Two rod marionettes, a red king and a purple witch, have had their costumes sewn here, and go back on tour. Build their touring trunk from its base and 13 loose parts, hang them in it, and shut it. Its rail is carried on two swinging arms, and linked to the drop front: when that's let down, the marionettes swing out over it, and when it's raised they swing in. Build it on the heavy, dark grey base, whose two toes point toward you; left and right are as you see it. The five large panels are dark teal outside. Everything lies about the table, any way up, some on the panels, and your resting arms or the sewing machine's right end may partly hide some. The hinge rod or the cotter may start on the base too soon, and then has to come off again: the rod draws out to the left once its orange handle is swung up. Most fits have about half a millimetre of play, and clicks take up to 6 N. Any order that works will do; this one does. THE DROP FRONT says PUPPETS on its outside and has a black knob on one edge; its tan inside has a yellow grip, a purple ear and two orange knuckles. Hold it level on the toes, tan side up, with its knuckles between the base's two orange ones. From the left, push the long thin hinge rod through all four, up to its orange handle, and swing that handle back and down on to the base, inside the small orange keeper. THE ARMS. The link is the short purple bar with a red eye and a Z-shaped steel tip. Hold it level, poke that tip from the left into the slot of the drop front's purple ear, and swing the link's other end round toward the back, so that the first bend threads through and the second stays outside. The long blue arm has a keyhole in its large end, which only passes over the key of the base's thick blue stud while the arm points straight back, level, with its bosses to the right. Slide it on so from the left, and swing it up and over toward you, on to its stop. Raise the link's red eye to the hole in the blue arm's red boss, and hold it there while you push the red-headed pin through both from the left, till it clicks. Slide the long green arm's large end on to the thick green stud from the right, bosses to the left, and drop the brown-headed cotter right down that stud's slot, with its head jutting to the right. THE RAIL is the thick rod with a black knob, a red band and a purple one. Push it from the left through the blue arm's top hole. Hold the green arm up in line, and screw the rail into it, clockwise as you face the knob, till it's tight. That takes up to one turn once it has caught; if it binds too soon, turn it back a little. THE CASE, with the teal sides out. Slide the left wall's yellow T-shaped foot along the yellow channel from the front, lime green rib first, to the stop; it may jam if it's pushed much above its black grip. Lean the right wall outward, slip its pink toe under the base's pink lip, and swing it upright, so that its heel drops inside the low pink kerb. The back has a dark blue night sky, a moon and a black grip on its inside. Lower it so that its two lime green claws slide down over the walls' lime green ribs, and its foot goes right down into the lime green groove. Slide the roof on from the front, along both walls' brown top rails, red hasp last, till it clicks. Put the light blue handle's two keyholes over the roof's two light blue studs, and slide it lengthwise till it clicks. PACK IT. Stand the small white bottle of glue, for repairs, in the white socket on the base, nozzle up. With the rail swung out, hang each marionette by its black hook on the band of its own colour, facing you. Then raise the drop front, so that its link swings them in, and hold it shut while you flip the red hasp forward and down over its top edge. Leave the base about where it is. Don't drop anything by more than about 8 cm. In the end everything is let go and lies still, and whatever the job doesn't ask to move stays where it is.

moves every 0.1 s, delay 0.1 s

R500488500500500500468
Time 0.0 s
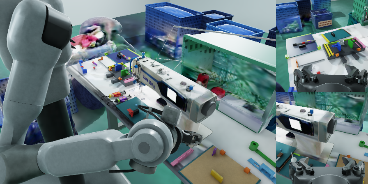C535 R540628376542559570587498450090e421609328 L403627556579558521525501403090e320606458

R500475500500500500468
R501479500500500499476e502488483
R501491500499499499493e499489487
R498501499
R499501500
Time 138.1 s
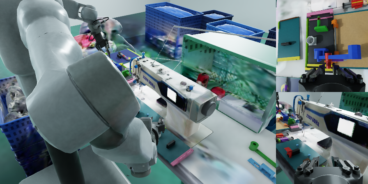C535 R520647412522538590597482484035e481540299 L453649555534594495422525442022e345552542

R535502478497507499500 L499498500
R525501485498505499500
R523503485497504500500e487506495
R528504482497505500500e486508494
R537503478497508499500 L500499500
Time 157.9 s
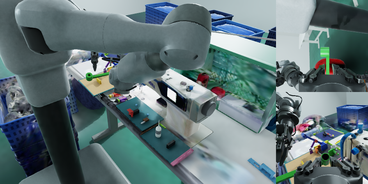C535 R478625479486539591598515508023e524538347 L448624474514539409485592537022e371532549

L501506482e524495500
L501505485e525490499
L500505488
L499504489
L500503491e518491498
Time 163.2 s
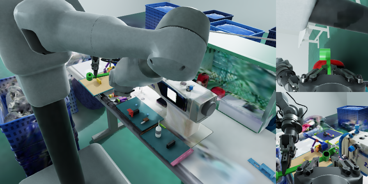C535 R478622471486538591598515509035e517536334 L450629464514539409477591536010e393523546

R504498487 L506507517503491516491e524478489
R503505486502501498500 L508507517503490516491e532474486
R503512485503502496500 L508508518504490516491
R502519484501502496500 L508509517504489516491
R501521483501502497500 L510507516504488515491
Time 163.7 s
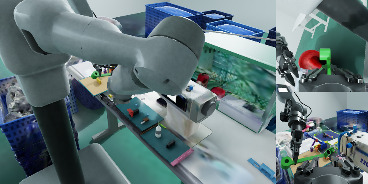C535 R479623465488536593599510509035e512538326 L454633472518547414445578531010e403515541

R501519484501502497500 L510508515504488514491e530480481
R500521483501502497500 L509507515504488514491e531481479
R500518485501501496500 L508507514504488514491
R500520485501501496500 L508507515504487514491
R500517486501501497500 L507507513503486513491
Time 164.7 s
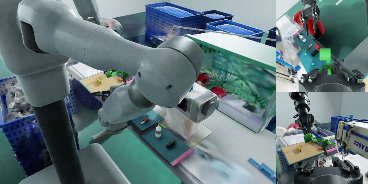C535 R479637452497530595600496505035e513545328 L465640486531566432408540497010e418502529

R500515489501501496500e499512501 L504506512503484510491e482497509
R498515488501501497500e498512499 L508502509501483509491
R500514488501501497500 L508503509501484509491
R499515488501501497500 L506505510502484509491e483500509
R499513490501501496500 L504506511502483509491e476503515
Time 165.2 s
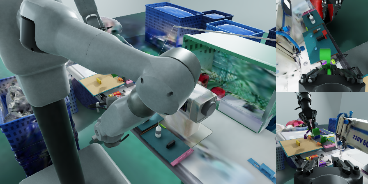C535 R479643446500527596599488503035e514550329 L467644493537575445407524470010e416500529

R498513490501501496500 L508503508500482507491
R499512490501501497500 L508504508500483507491
R499512490501501497500 L506505509500483507491
R499512491501501497500 L506505508501483507491
R498512491501501497500e497513500 L507506508501483507491e495503504
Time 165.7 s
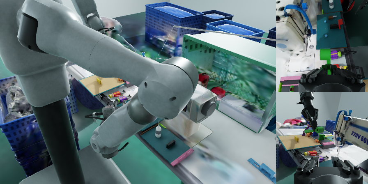C535 R479648442504525597598481500035e514555331 L470647499541582459420511442010e411500532

R499511492501501496500e496513499 L508506508500483506491e494505506
R500511491501502496500 L508506507499482506491
R499511492501501497500 L507508507500482506491
R498511492501501497500 L508508507500482506491
R500509493501501497500 L507508506499482506491e499510506
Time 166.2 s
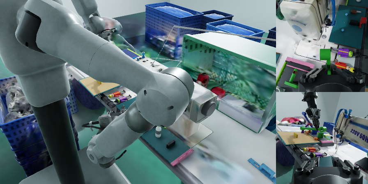C535 R479652438508522597597475498035e513561332 L473650505542587474442504418010e411502533

R498509493500501497500 L509508507499482505491e498512507
R499509494501501496500 L510508508499481505491
R499509494501501496500 L510509507500482505491
R499509495500501497500 L511509507500482505491
R499507495501501497500 L511509506500482505491
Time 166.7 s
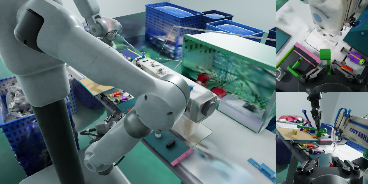C535 R479656435511519597595469495035e513566334 L477655509540591487473498404010e412507535

R499506495501501497500 L511508507500482504491e502516505
R499508495501501497500 L511509506499482504491e502518506
R499507496501501497500 L511509506499481504491
R499507496500501496500e494509496 L512508507500481504491
R499505497500501497500e493508494 L512508505500482504491
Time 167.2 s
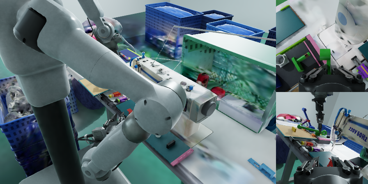C535 R479658433514517598593463493035e512571335 L481659513534594499507497400010e415514536

R501505496501502497500 L511508504499483504491
R501504496 L507505502499490502491e503512502
R499504498 L506504503500491502491e501512503
R500503498500500498500e494504494 L505504504500488503491
R501503498e493504492 L507504502500489502491
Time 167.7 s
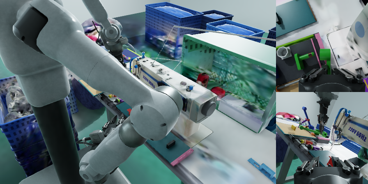C535 R479660432516515598591460491035e510573334 L484662514528596507532497405010e418519536

R501503497500501498500 L507503501500490502491
R501503497500502497500 L505504501500489502491
R501503498501502497500 L506503502500490502491e496519507
R499503499501501497500 L505503502500488502491e492524509
R499503498501501497500e492507493 L504503501499484503491
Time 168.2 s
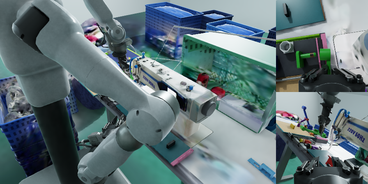C535 R479660431519513597589456489035e508575333 L486664515522597512550500413010e420525536

R500502499e492504492 L504501499499490502491
R501503497 L504500500e497508503
R501503498 Le495507504
R501502499
hold
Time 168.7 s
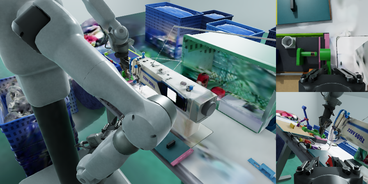C535 R479661431520512597588454488035e506577331 L487664515518597513559500419010e418530538

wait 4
L499500502500499499506
L499500503
L498500503e487513508
L498500502501500499500e485516509
L496500501
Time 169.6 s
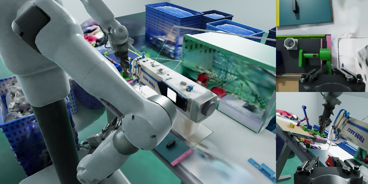C535 R479661430520512597588454488035e506577331 L486664517519597514560500420010e416532540

L497500501
L498500503
L497500503e488511506
L497500504e485514507
L497500504
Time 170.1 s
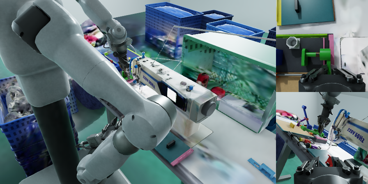C535 R479661430520512597588454488035e506577331 L485664519519597515560500420010e411536542

hold
hold
hold
hold
L496499506
L492499511
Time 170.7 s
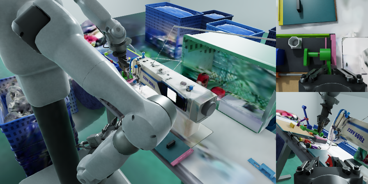C535 R479661430520512597588454488035e506577331 L484664520519597514560500420010e408538543

L494500509
L495500507e488506504
L495499508e486508505
L494500508
L497500505
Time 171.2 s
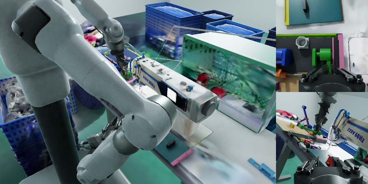C535 R479661430520512597588454488035e506577331 L481664524519597514560500420010e403539545

L497499504
L497499504
L497500505
L498500504
L499500502502500497500e492506502
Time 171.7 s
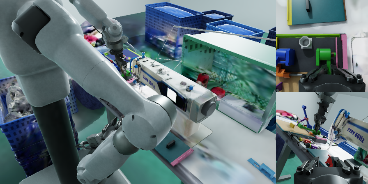C535 R479661430520512597588454488035e506577331 L479664526519597514560500420010e400540546

L500501501504500495500e490508503
L500502501505499494500
L500502501505499493500
L499501501503500496500
hold
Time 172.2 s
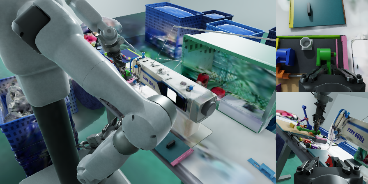C535 R479661430520512597588454488035e506577331 L479665526528594521560500420010e397542547

hold
hold
L500500501500500500514
L500500501500500500507
L500500500500500500505
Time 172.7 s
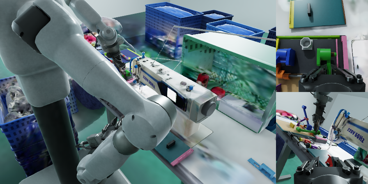C535 R479661430520512597588454488035e506577331 L479665526528594521560500420015e397542547

hold
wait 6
R507493503496504505500 L499498500
R514485506492509510500 L499497499
R519479506491511512500 L498496499
R520481503491511512500 L498496498
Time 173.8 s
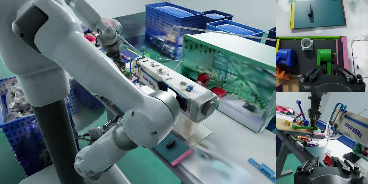C535 R482659432526522594591461484035e507571328 L479664526529593521560500420018e396542547

R521486500491511512500 L498495499
R519490500491511512500 L498495498
R518494500491510512500 L498495498
R517496502492510512500 L498496498
R518499502492511511500 L498495498
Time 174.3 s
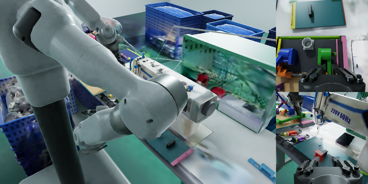C535 R491657431534546582594479472035e506558321 L478662526529593521560500420018e395541547

R516501503493512511500 L498495498
R514502505493512511500 L499495498
R513502506493511511500 L499495498
R513501509494512511500 L499494498
R514500509494512510500 L499495498
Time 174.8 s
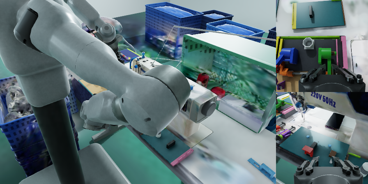C535 R498661430539564566589491456035e507555321 L478660526528593521560500420018e394540547

R512499511495512509500 L499495498
R512497510495512508500 L499495498
R506496510498507505500 L499496498
R506495510498506504500 L499496498
R506499504496508505500 L499496498
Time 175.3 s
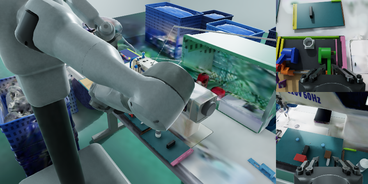C535 R504663432540577549578500438035e510557326 L477658525528593521560500420018e393539548

R506496508498507503500 L500497499
R504496507498506503500 L500497499
R504497505497507504500 L499496499
R505496506498507503500 L499496498
R505497506497508504500 L499496498
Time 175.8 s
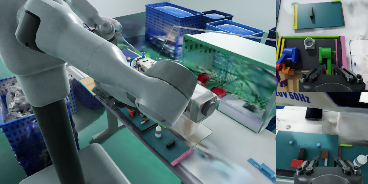C535 R507663433540583538568501427035e513560331 L477657525528593521560500420018e393538548

R504498504496511505500 L499495498e495503501
R504496507498507502500 L499496499e495503501
R501497507 L500499498
R501499502 L499501497
L499501498
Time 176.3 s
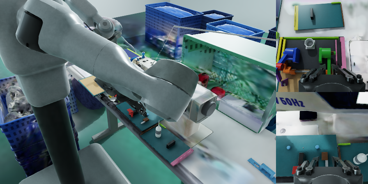C535 R508662434539587531560501420035e516562337 L477655525529593521560500420018e391538548

L499501498
L499501498
hold
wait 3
R502509503
R504515505
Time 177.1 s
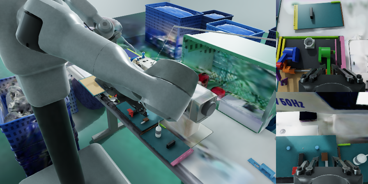C535 R509663434540587531560501420035e516563337 L476656524528594521560500420018e391538548

R503516505
R502513503
R502512503
R502510503
R501508502
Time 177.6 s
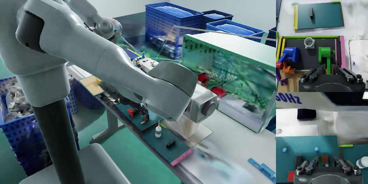C535 R511668436540587530560501420035e517565340 L476656524528594521560500420018e391538548

R500507502
R500506502
R500506502
R500506502
R500506501
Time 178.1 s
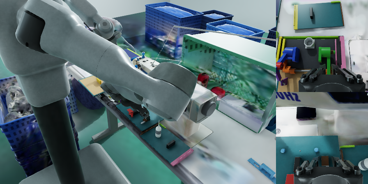C535 R512671437540587530560501420035e517566341 L476656524528594521560500420018e391538548

R499504501
R499502500
R498501500
R498501500
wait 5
R500500500501500499494
R500500500501500499494
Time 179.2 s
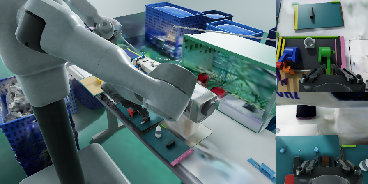C535 R512672438540586531560501420034e517567342 L476656524528594521560500420018e391538548

R499501499500500500488
R500500500500500500488
R500499500500500500488
R500499500500500500488
R500500500500500500490
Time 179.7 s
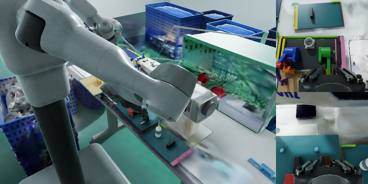C535 R512672438540586531560501420019e517567342 L476656524528594521560500420018e391538548

R500500500500500500490
R500500500500500500494
R500500500500500500494
R500500500500500500494
R500500500500500500504
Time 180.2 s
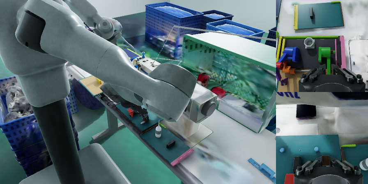C535 R512672437540586531560501420019e517567342 L476656524528594521560500420018e391538548

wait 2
R500494500 L490489500501504498506
R500489500 L480478501501508496506
R501486501 L475474500500510495500
R502485500 L475475496500512493500
R502483500 L473475493501513492500
R502487500 L480484493501509495500
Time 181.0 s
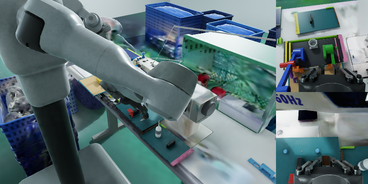C535 R512667438540586531560501420019e517565340 L467645525540590518546497411023e371534549

R498482509499493498500 L484487490501509494500e458507493
R494475517498486496500 L484485490502512491500e448510488
R496479516500489497500 L486491491501508494500
R492480516500490499500 L489494490501507495500
R486477518498488500500 L491492491503510493500
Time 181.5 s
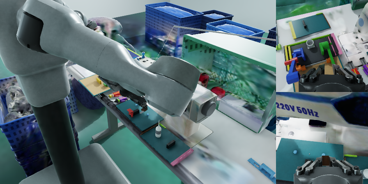C535 R509659442538586535571497430019e518562341 L459639522553584513530496405023e348537544

R485475520499489501500 L487495491502508494500
R483477521501490503500 L489496490502508493500
R479478521501490505500 L490495490503510492500
R481480519501491504500e507490510 L490497491503508493500
R479481520502492505500e507490511 L492498490503508493500
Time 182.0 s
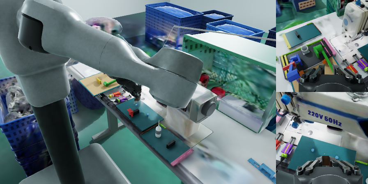C535 R501650449527588538582500443019e520559343 L455636518564576508514499401023e333540537

R475482520502492507500 L491498488504510491500
R480485517502493506500 L491500490503508493500
R480485518503493505500 L491501490503507494500
R475485519504492507500 L493499489505510491500
R480488515503494506500 L492502491503507494500
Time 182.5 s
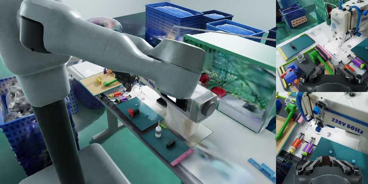C535 R488642458510589544589512456019e522555347 L452634514576565503497508400023e320543528

R482489515504494505500 L491503492504507494500
R476488519505491506500 L493500490507510491500
R484491514503494504500e504491508 L492504493504506495500
R486491515504494503500e505489509 L493504494504506495500
R480490519505490504500 L494500491507510491500
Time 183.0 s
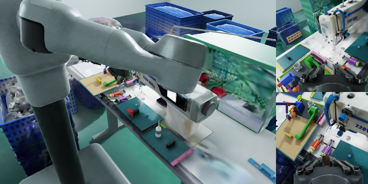C535 R477636466495586550592523468019e523554350 L449634510584554497485519403023e314543523

R478490521506488505500 L491503491508511490500e500494500
R480490521507488504500 L491504492509511491500e503494504
R482490521507487502500e505490512 L492503493510511491500
R481492520506486502500e506487517 L493501493510510491500
R484493519506485500500 L493501493511510492500
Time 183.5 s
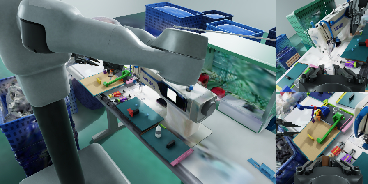C535 R465631475477579557594533493019e525551354 L446632505591539488472539412023e314541522

R485493519506484499500 L494500493511511492500
R486494518506483499500 L496498495511511492500
R488494518506483498500e506481524 L496498496512510493500
R490495517506483497500e507474528 L497496497512510493500
R492496516505482496500 L498494497512511493500
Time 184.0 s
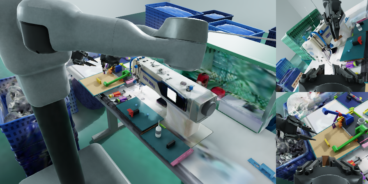C535 R456627484460573556592531525019e528546363 L444630502593530478464561430023e315541523

R494497515504482496500 L499493499513511493500
R495498515504481496500 L500491500513511493500
R496498514504481496500e501472535 L501490502513511493500
R497499513503482496500e500468537 L502490503513510494500
R501501508501489495500 L502494503508506496500e503497503
